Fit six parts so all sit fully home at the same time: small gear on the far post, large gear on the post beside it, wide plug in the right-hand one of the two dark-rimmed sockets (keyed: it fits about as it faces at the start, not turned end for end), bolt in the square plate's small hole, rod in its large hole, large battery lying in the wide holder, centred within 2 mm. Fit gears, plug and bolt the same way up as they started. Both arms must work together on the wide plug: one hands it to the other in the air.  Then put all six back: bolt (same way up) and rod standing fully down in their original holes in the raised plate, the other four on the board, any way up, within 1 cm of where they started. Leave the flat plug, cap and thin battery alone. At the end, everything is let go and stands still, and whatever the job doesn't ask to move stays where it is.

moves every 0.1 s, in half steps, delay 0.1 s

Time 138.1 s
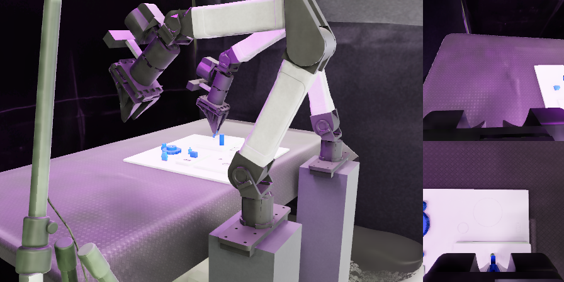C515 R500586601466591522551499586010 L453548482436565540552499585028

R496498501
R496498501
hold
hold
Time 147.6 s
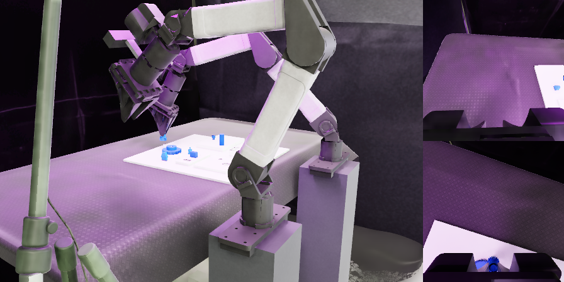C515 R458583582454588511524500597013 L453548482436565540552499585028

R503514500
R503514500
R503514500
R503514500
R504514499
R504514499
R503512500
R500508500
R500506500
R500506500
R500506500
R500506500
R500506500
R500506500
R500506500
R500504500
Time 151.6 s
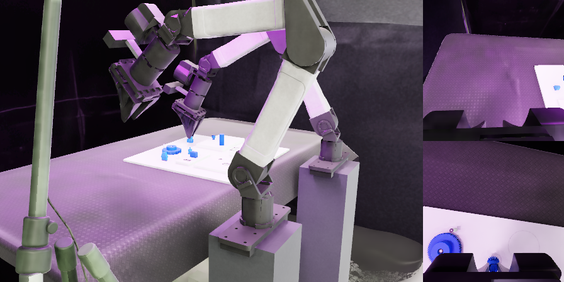C515 R479588594457588518538500593013 L453548482436565540552499585028

R504518504499500496490
R504512504
R504508504
R503502506
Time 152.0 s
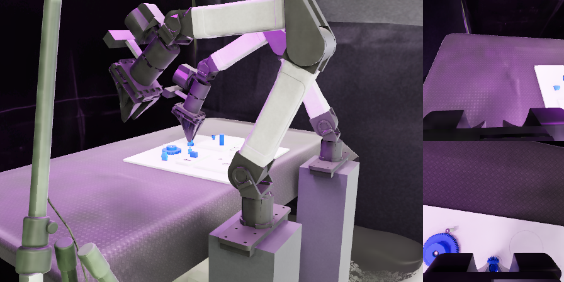C515 R479591594458589517538500593013 L453548482436565540552499585028

R503500506
R503500506
R503500506
R503500506
R501500504
R501500504
R501500504
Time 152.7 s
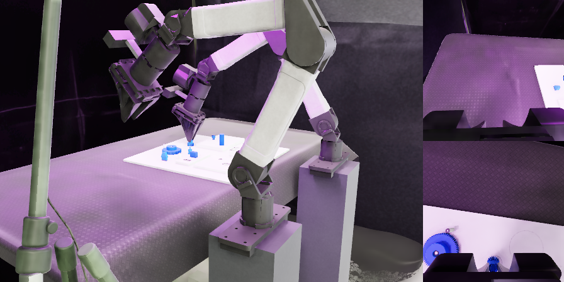C515 R479591594458589516538501593012 L453548482436565540552499585028

R501500504
R501500504
R501500504
hold
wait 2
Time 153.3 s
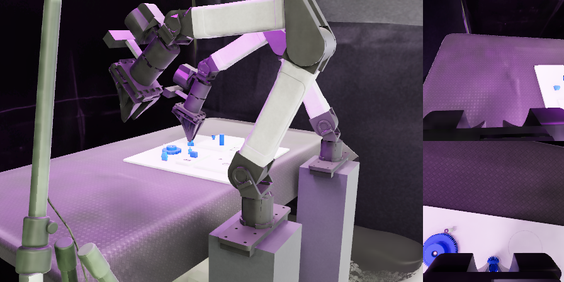C515 R479591594458589516538501592012 L453548482436565540552499585028

hold
R500500500501500499517
R500500500501500499517
R500500500500500500516
R493492499
R491486497
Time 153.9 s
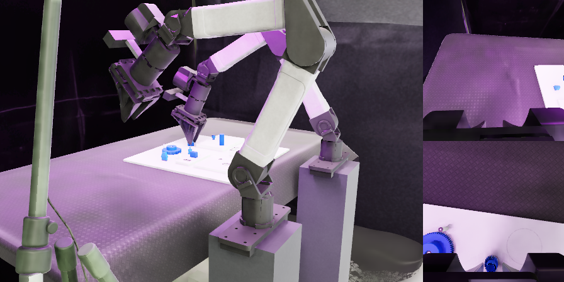C515 R481593595461590517539499592031 L453548482436565540552499585028

R491486497
R491488497
R493466496500498508506
R494444497503500511506
R478422474504494513511
R462402453505486515507
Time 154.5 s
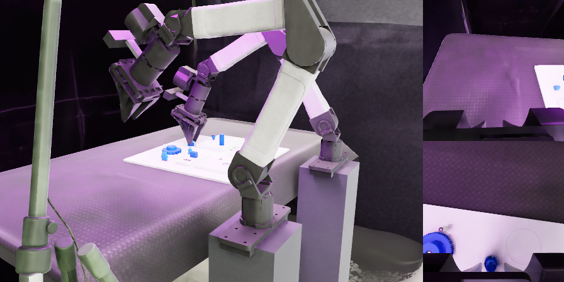C515 R481592595461590517539499592038 L453548482436565540552499585028

R445416436504482513512
R436440419503478508507
R443464420500480503500
R451494427499482499500
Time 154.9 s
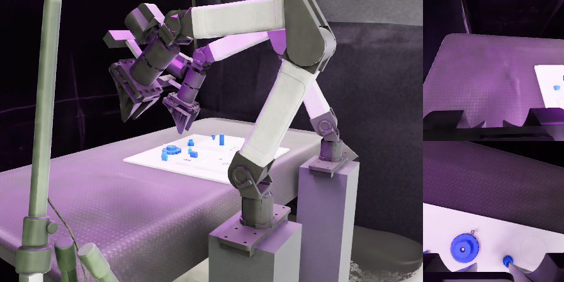C515 R473580586455588515530499595051 L453548482436565540552499585028

R458522437497484492500
R472536445496488487500
R481544462497490489500
R488540475497494492500
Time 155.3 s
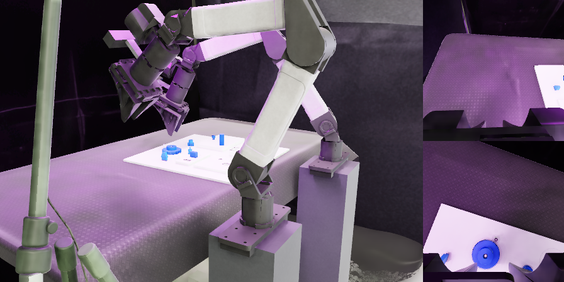C515 R466582576456589510521499598051 L453548482436565540552499585028

R493534485498496493500
R494532486498498493500
R494530486497498494500
R494528486497498494500
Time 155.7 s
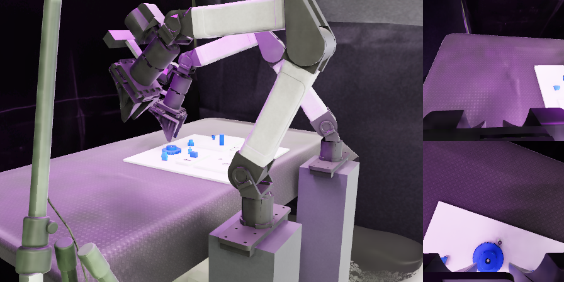C515 R465586576459591510521499598051 L453548482436565540552499585028

R495526485497498494500
R497524486497498494500
R497526486499498496500
R497526486497498494500
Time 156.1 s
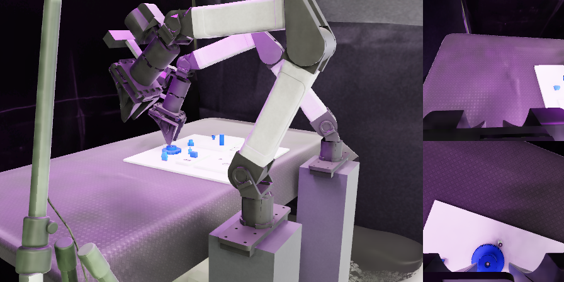C515 R465588576460591509521499598051 L453548482436565540552499585028

R497524486499498496500
R497520486
R497514486
R497512486
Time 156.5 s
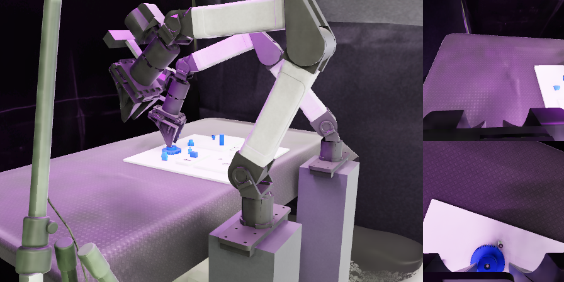C515 R465590576461592509521499598051 L453548482436565540552499585028

R497512486
R497512486
R497512489
R498508493
R500504497
hold
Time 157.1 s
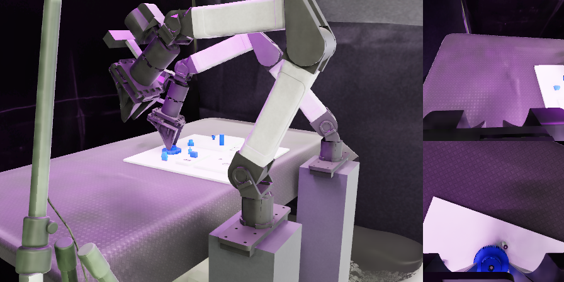C515 R465591575462592508520499598051 L453548482436565540552499585028

hold
hold
hold
R500500500499500499468
R500500500499500499468
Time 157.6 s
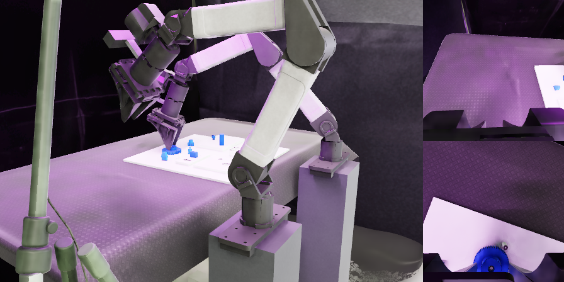C515 R465591575462592508520499598037 L453548482436565540552499585028

R500498500500500500483
R503500503501500499490
R503500503501500499490
R503500503501500499490
R503492503
R500484503501500501490
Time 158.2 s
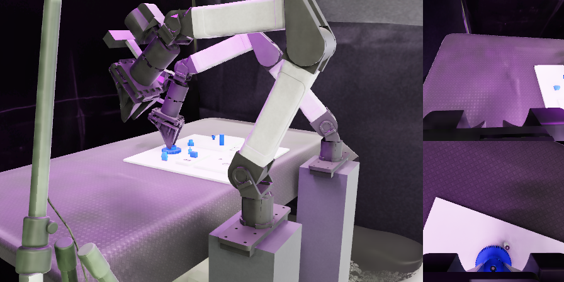C515 R465591574462592507519500598030 L453548482436565540552499585028

R499476504501500504490
R499470504503500506490
R500462503502500507490
R500452503503500508490
R499452504503500508490
R499454504503500508490
R499454504503500508490
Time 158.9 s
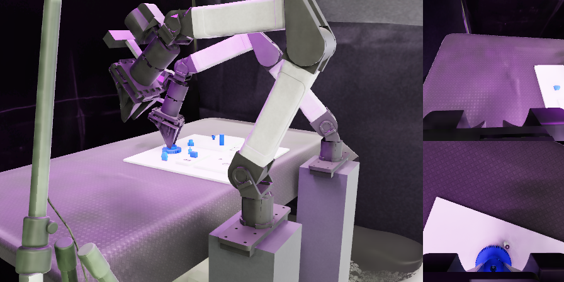C515 R465591574462592507519500598030 L453548482436565540552499585028

R499454504503500508490
R499454504503500508490
R499454504503500508490
R499458504503500508490
R497470503502500507490
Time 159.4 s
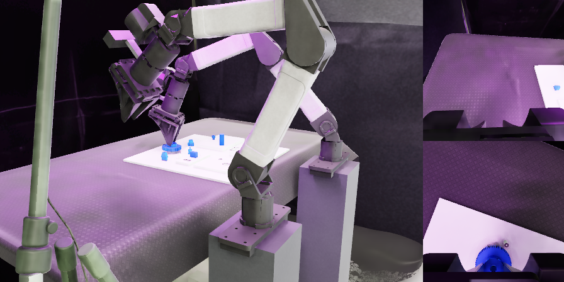C515 R465588574461592508519500598030 L453548482436565540552499585028

R499488501
R500504500
R500510500
R501510499
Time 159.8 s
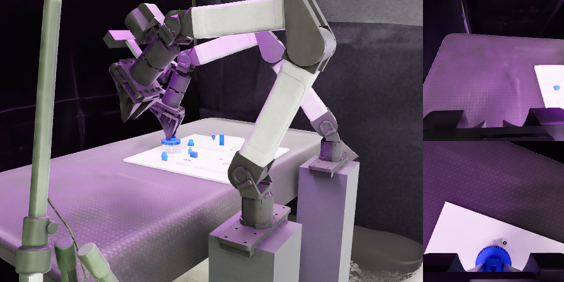C515 R464584574458590508519500598030 L453548482436565540552499585028

R500510497
R501510499
R501510499
R501510499
R504510499
R504510499
R509490508500502500490
R514470517501504504490
R522466541500510506490
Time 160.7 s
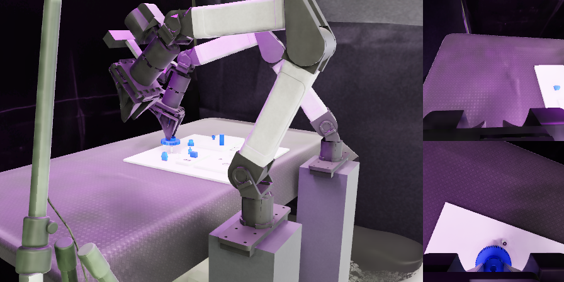C515 R465584574458590508519500598030 L453548482436565540552499585028

R531464569502518507490
R528466577502520507490
R531474580501520504490
R531482577501520504490
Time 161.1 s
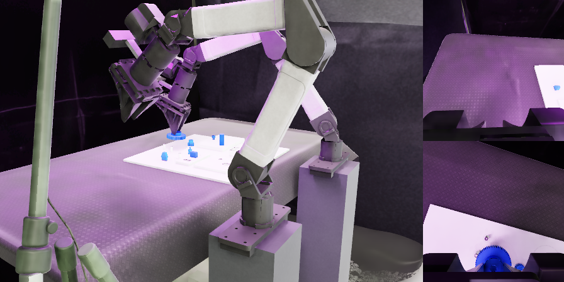C515 R469581584457590512528500596030 L453548482436565540552499585028

R531484572501518504490
R534484577501520504490
R534480580501520504490
R530480573501518504490
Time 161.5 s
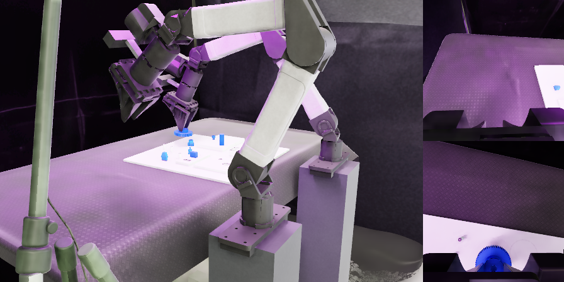C515 R474582598459590517539500592030 L453548482436565540552499585028

R528492569500518503490
R522502560500514500490
R515504545500510500490
R506518531499506499490
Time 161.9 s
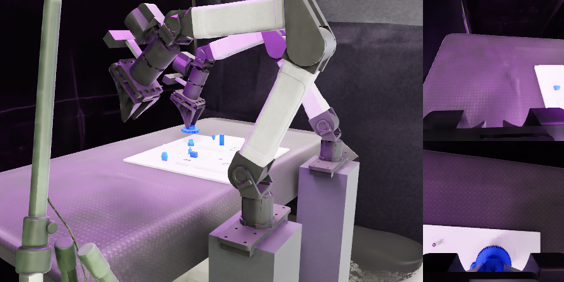C515 R479582607461590521546500589030 L453548482436565540552499585028

R499532518499504496490
R497534511
R499542510496502493490
R497540509496502493490
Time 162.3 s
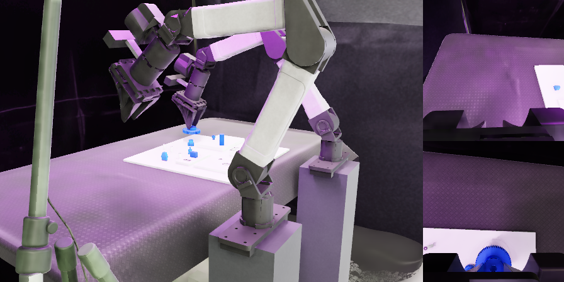C515 R479584609462590521548500588030 L453548482436565540552499585028

R497538509496502493490
R496534510497502494490
R495526511
R493524510497502497490
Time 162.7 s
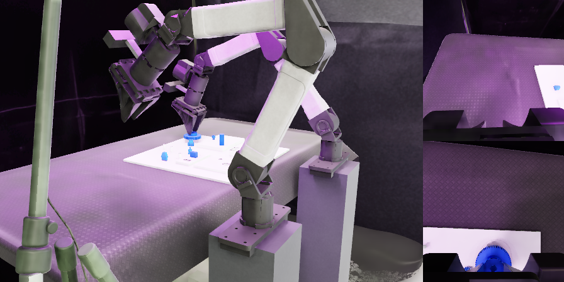C515 R480588609465592519548500588030 L453548482436565540552499585028

R493526510
R493524510
R493518513
R495514511
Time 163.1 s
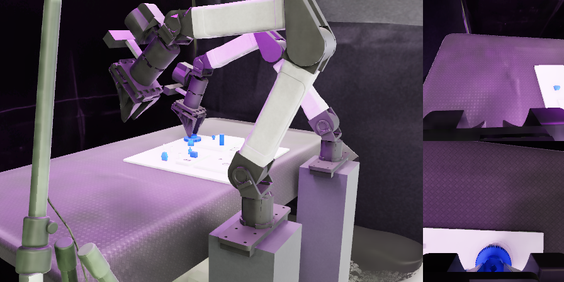C515 R480590609466592519548500588030 L453548482436565540552499585028

R495512511
R495512511
R495514511
R496510510
R497506506
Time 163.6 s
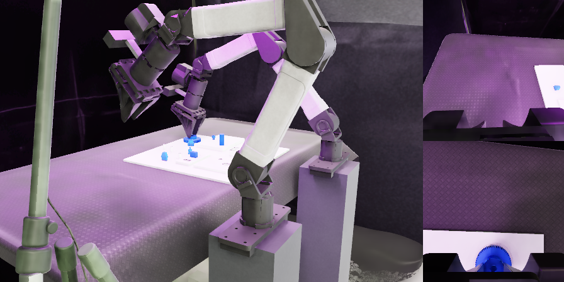C515 R479591610466592519548500588030 L453548482436565540552499585028

R500506503
R501506501
R500506500
R501506499
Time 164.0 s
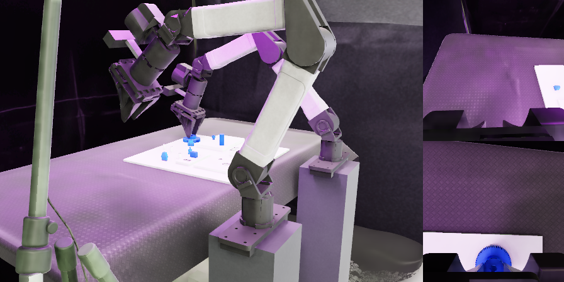C515 R479591610465592519549500587030 L453548482436565540552499585028

R501506499
R501506499
R501504499
R501504499
R501504499
R501504499
R501504499500500497516
R501504499500500497516
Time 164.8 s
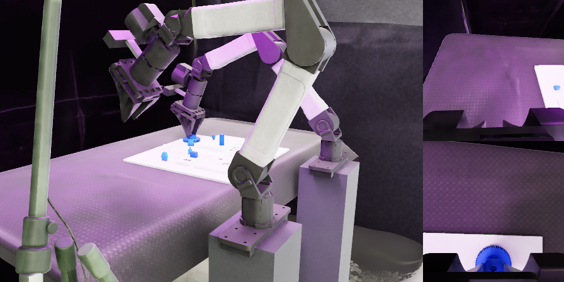C515 R479591610465592519549500587031 L453548482436565540552499585028

R503504497500500497512
R504498499
R504498499
R503498497
